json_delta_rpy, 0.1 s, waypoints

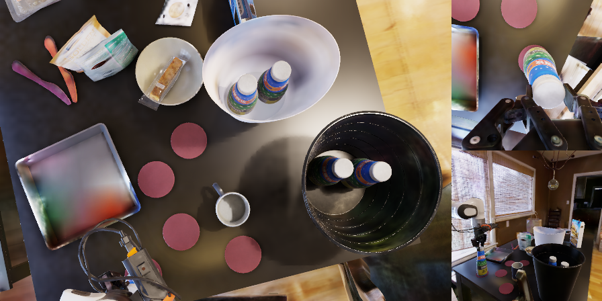R 305 139 206, 0 0 -100, -87 -50 -1, 42. Camera 519 -25 1153, 8 -3 -100, -2 -100 3

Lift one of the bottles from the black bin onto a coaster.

{"arm": {"position": {"x": 0.6, "y": 3.0, "z": 0.1}, "rotation": {"roll": -0.1, "pitch": 0.0, "yaw": -0.2}, "grip": 0.12}}
